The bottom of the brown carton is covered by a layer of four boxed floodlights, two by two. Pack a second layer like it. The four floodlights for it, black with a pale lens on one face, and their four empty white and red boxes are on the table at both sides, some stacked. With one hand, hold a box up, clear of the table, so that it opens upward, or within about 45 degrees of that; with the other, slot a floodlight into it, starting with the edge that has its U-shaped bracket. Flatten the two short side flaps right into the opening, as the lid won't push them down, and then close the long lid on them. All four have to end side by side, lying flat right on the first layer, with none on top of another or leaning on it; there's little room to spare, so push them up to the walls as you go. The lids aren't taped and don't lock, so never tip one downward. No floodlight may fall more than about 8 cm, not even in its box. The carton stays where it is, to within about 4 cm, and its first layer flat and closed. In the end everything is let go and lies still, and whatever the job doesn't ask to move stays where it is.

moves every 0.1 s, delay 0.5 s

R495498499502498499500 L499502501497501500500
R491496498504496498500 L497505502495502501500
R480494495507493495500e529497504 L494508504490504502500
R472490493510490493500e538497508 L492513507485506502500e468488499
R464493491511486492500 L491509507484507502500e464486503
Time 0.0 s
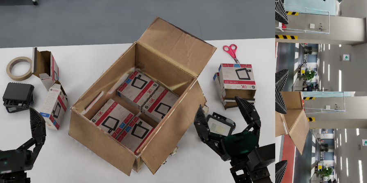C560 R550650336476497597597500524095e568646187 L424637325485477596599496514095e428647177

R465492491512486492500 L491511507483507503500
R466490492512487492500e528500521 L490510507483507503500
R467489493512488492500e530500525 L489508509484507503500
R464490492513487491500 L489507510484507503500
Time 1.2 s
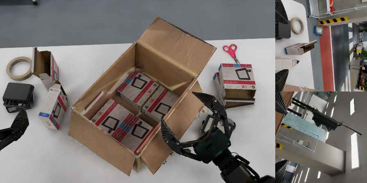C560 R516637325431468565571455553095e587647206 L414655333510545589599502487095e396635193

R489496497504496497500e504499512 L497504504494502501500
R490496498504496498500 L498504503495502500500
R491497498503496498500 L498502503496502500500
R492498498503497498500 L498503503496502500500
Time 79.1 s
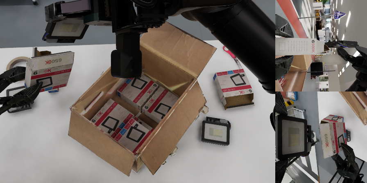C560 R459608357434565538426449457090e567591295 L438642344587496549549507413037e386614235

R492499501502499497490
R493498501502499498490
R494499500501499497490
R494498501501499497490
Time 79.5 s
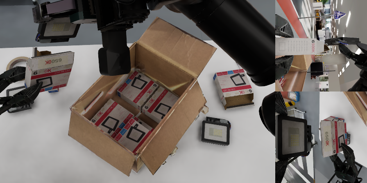C560 R455608358438568539423455455090e562588296 L438642344587496549549507413037e386614235

R496498500
Re502494500
Re503495500
hold
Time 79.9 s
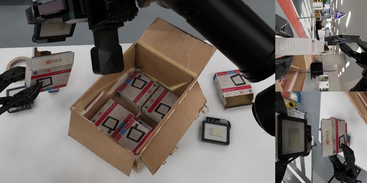C560 R453608359440570540422459453090e558585297 L438642344587496549549507413037e386614235

hold
hold
hold
hold
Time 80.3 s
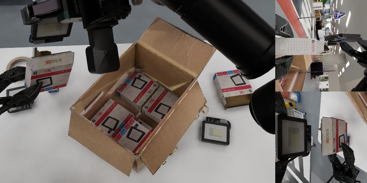C560 R451608358441570539421461452090e557583297 L438642344587496549549507413037e386614235

hold
hold
hold
R497509499501501501490
R494517497502502501490
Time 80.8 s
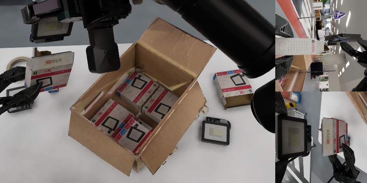C560 R452608359441570540421461452090e557583297 L438642344587496549549507413037e386614235

R492527495
R491528495
R497519491
R502508485
R506502485e515504498
R507502486e515503498
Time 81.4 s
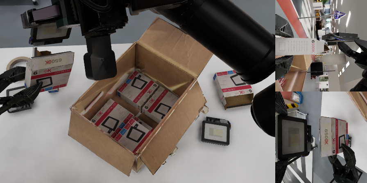C560 R450613358441569542421461453090e558587296 L438642344587496549549507413037e386614235

R508504486
R508504486
R500503499
R492502513
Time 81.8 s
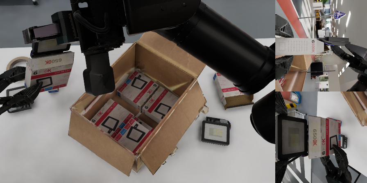C560 R450617353441569542421460453090e561591296 L438642344587496549549507413037e386614235

R500505516
R512508511
R507504505
R495499498
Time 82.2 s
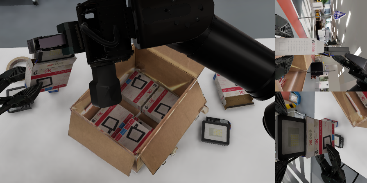C560 R452618350441569542421461453090e565592295 L438642344587496548549507413037e386614235

R486495492
R485494492
R485494492
R486494492
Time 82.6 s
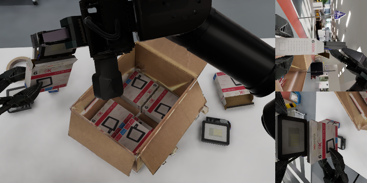C560 R454620355441569542421461453090e564592296 L438642344587496548549507413037e386614235

R499500499
R511506506
R509514506e509500499
R499519501e503503499
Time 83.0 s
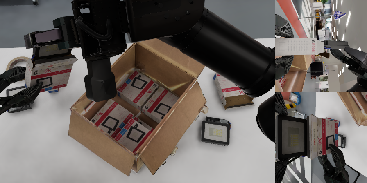C560 R449618352441569542421461453090e562591296 L438642344587496548549507413037e386614235

R494519497
R494515497
R494513496
R495508497
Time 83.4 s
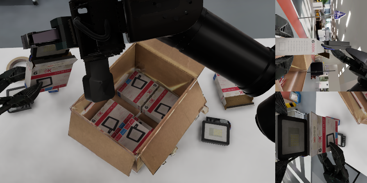C560 R450619353441569542421460453090e562592296 L438642344587496548549507413037e386614235

R496507498
R496507498
R496509498
R496509498
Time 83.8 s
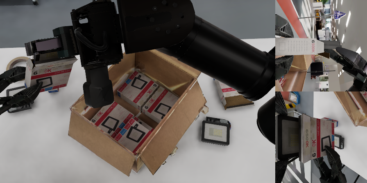C560 R448625352441569542421461453090e562593295 L438642344587496548549507413037e386614235

R495509497
R497507498
R497504498
R498501499e500496501
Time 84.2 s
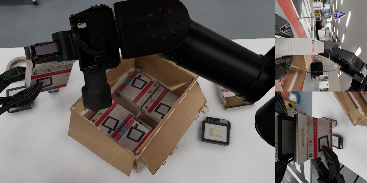C560 R447627352441569542421461453090e562594295 L438642344587496548549507413037e386614235

R498501499e500496501
hold
hold
hold
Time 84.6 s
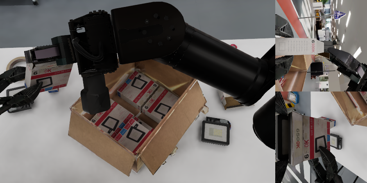C560 R446629351441569542421461453090e561595295 L438642344587496548549507413037e386614235

hold
hold
R500501500500500500514
hold
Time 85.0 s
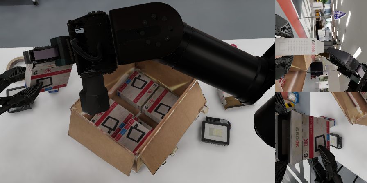C560 R446629351441569542421461453090e561594295 L438642344587496548549507413037e386614235

R501500500
R501499499
R504489504
R506478509499501500500
R510480512495506501500 L500500500502499501490
R509489508492510502500 L501501500
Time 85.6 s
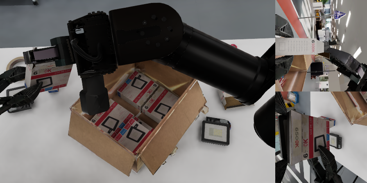C560 R446629351441569542421461453093e561594295 L438642344587496549549507413037e386614235

R509498504489512503492 L502503499502500502490
R509502502487513504492 L502503499504500502490
R510504503487514504489 L502503500504500502490
R509504503487514504492 L502505500503499502490
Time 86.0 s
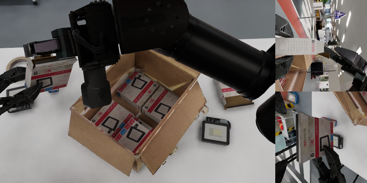C560 R449624354442570541419459457094e561592296 L438642344587496549549508413037e386614235

R508504501487513504491e500502500 L502503501504499502490
R508503501487513503494e500501500 L502504500504500503490
R511504504487513502492 L502504500503499503490
R509503504487513504494 L501504500503499502490
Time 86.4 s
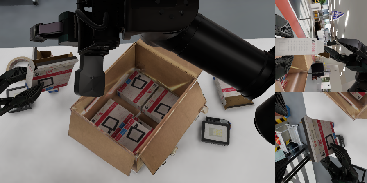C560 R454624356448575540415450482086e561593296 L439643343587496549549513414037e386615236

R508506503486513504491 L502503499504500502490
R507507502486513504494 L502504499504500503490
R506507503486513505491 L502503500504499502490
R505508503486512505494 L502504500503499502490
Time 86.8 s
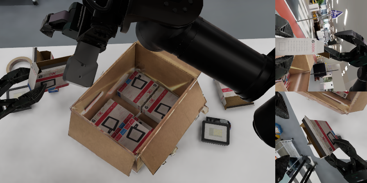C560 R458625358452581535416446510077e561595295 L440644344587497550549519415037e387616236

R506508504485512505491 L502505500503499502490
R505508504485512505494e497498501 L501503500504499502490
R505508504486512505492e498497501 L502504500504499503490
R506506505489511504494 L501503500503499502490
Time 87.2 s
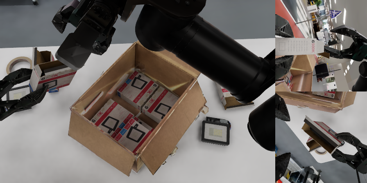C560 R461627359453584527424446537068e560597295 L441645343587497549549525416037e388617237

R504504503492507503500 L501502500502500501490
R502504501492506502492 L501503500502500502490
R503505501491507503494 L502503499503500502490
R502505502491507503495 L501502500503499501490
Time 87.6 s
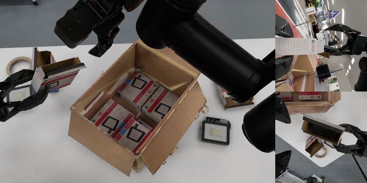C560 R464631361452586517437452561059e558597295 L442647343586497550548530418037e389618237

R502505502493506502500 L501502500
R501503500495505502500e501496501 L500502500502499501490
R500501499497502502500e503495501
R502500501
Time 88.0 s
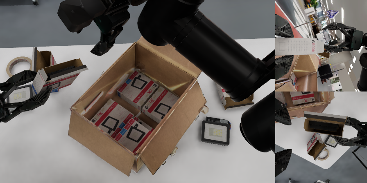C560 R466632363450586512446459573052e557597295 L443647343587498550548534419037e390619238

hold
hold
hold
hold
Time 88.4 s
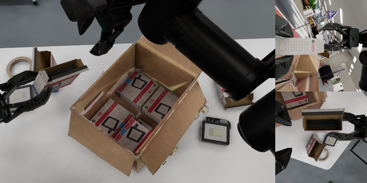C560 R467634363448585508452463580050e556597295 L443648343586497551548536420037e390619238

R497506501
R494512502
R489521500
R486528499
R482516491
R478500483
R473494481e492494501
